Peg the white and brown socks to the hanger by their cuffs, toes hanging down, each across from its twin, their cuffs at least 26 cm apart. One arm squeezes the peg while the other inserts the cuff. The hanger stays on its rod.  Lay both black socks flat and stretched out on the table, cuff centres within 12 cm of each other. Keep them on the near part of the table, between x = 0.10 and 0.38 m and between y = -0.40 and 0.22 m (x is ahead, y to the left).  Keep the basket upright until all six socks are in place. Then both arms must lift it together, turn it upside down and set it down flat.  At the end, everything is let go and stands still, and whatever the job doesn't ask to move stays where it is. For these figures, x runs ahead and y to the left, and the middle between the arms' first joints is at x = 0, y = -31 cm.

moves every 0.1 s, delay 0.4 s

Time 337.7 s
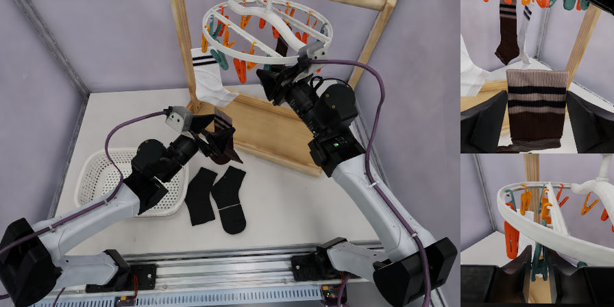C558 R518609384443475578581501559019 L498636365566479572570482431070

L529474510513504494500
L525479510510502496500
L520484510508501497500
L512489506507500497500
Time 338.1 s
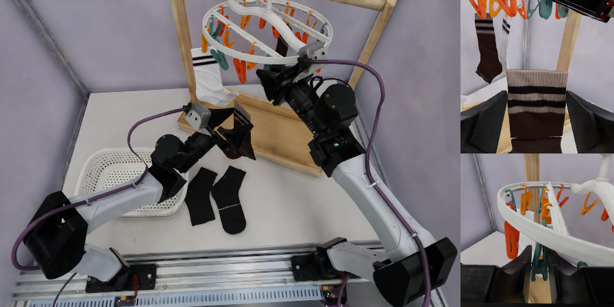C558 R518609384443475578581501559019 L510634369572469562561487422070

L511493506506500498500
L510496506505500499500
L510493507505499498500
L510494506505499499500
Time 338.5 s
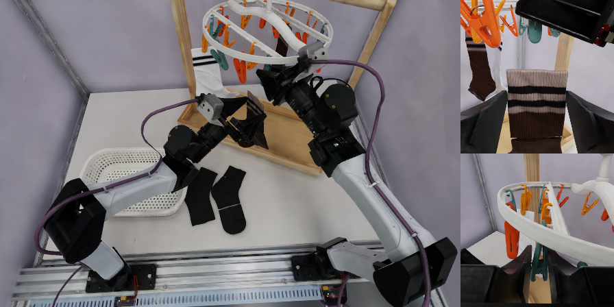C558 R518609384443475578581501559019 L517629372573463558559489420070

L509496506505499499500
L509498508504499500500
L509500508504499500500
L506500507503499500500
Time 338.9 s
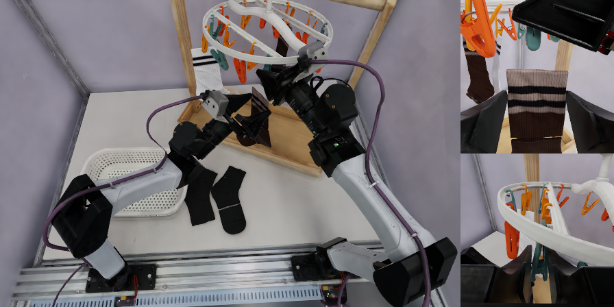C558 R518609384443475578581501559019 L520628374573462557558489419070

L504501505503499500500
L502501503503499500500
L502500503504499499500
L502500503504499499500
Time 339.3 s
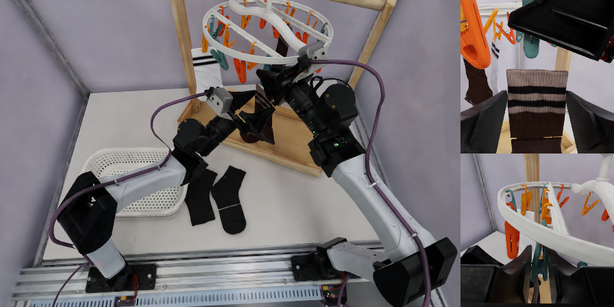C558 R518609384443475578581501559019 L522627375573462557558490419070

L502500502504499499500
L501498502504499499500
L499495500503499498500
L498492499503499498500
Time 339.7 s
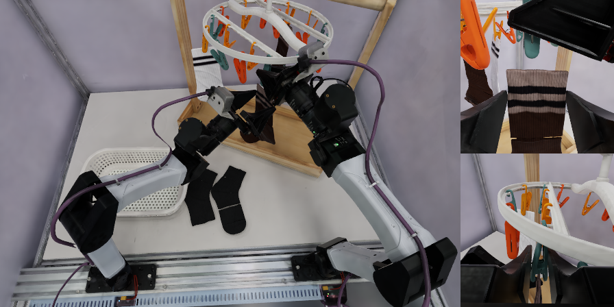C558 R518609384443475578581501559019 L523628376573462557558490419070

L499493499
L499496499
L499498500
hold
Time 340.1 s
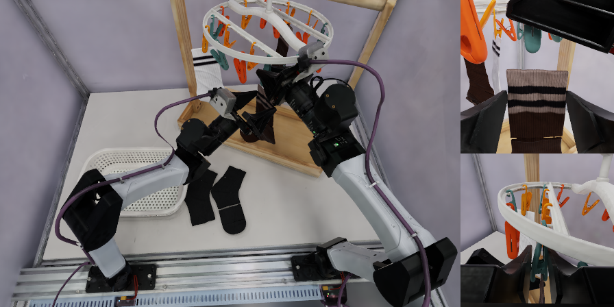C558 R518609384443475578581501559018 L523629377573462557559492419070

hold
hold
hold
hold
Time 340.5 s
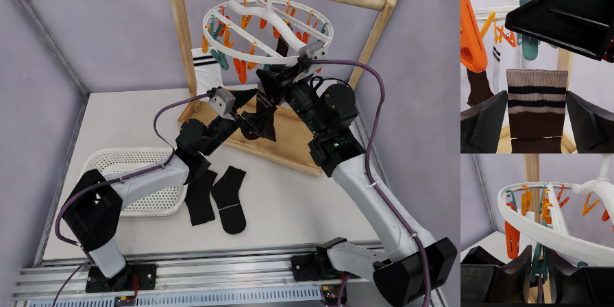C558 R518609384443475578581501559018 L523627376572459556558493419070

hold
L499501501498500502500
L498500503498500503500
L496498504497500504500
L494493505496500505500
L493490503497500503500
L492485502
L492484501500501501500
L494486501
L495485500
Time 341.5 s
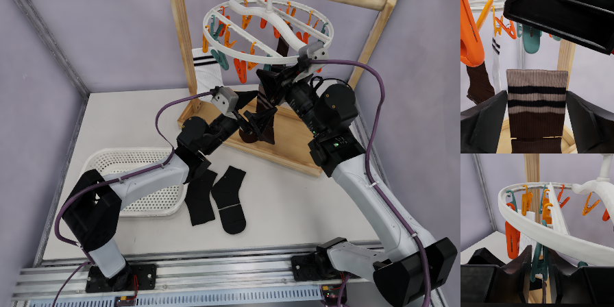C558 R518609384443475578581501559018 L524629377574465558559492420070

L495484499
L495483498
L495481498
L494480498
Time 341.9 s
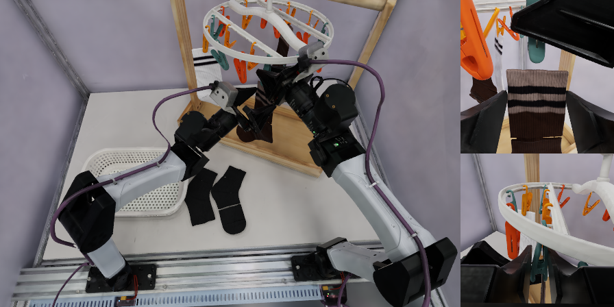C558 R518609384443475578581501559018 L523627378574467559559492420070

L494481498
L494484498
L494486498
L494487498
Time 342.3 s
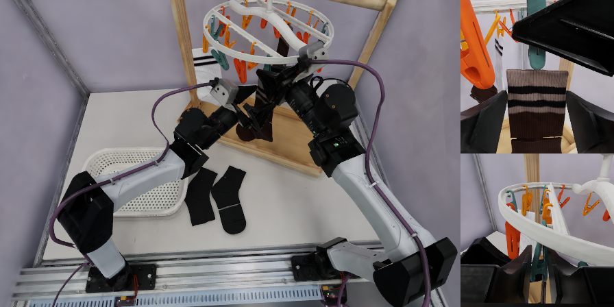C558 R518609384443475578581501559018 L523626378574468559559492420070

L494487498
L494487498
L494487498
L495488498
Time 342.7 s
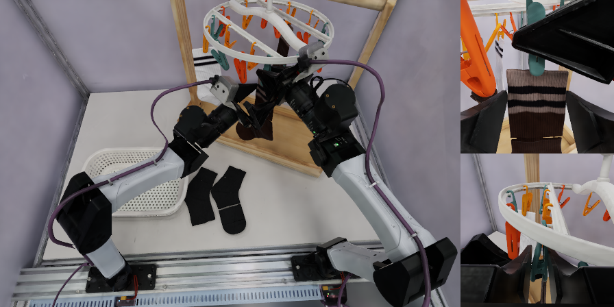C558 R518609384443475578581501559018 L523624378575468559559492420070

L496488498
L497489499
L497489499
R500502501 L497490499
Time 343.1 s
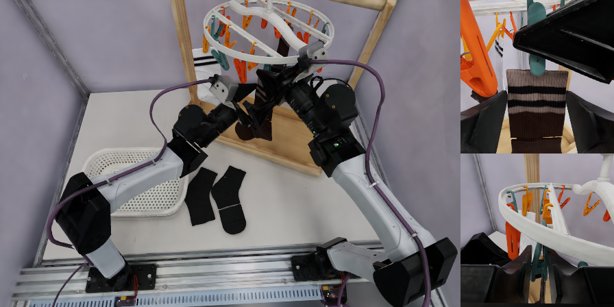C558 R518609383443475578581501559018 L523624378575469558559492420070

R499502501 L497491499
R499503501 L498492499
R499503501 L499494500
R499502501 L502505502
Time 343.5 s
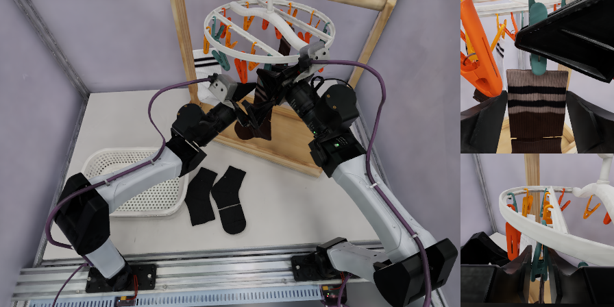C558 R518608383443474578581500559018 L523623378576469557558492419070

R499503502 L502507502
R500503502 L502507502
R500503502 L503507502
R500503502 L503507502
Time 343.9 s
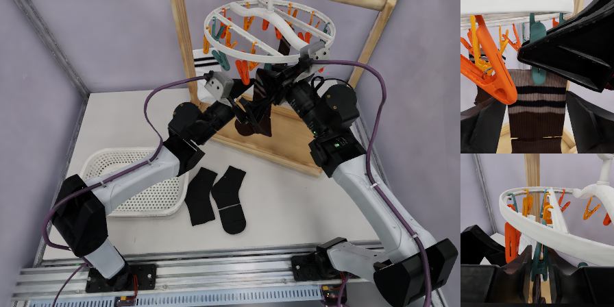C558 R518608383443473578581500559018 L521619377575466557558493419070

R500503501 L503507501
R500503501 L503507501
R500503501 L502507501
R499503501 L502506501
R499502501 L502506501
L502505500
L501504500
L500503500
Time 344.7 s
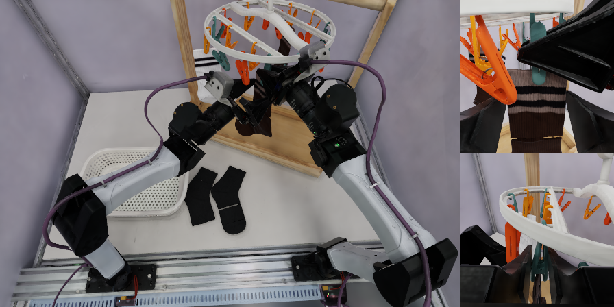C558 R518608383443474578581501559018 L522620377575466557558493419070

R500498500501500500528 L499502500
R500498500501499500528 L500502500
R500498500501500500526 L500502500
R500495498 L501505500
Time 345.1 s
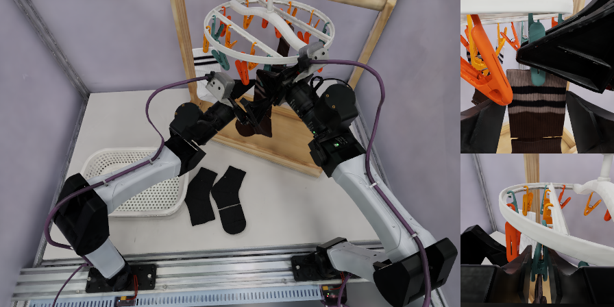C558 R518609384443475578581501559018 L522620378575466557558493419070

R499495497 L500504501
R498496497 L500504500
R498496497 L500504501
R498496498 L501504500
